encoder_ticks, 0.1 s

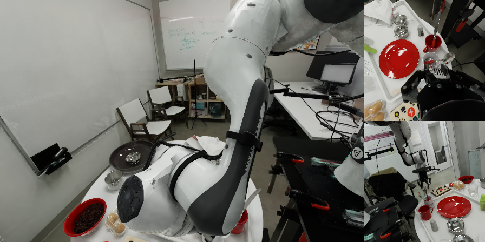R joints 3 54 27 -100 -40 111 2, 467 190 170, -30 -45 -84, -80 60 -3, 45. Camera 424 463 669, 29 -85 -44, -95 -29 -8
2085,2666,2358,915,1588,3311,2069,45

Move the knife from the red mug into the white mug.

2082,2652,2367,913,1596,3300,2065,45
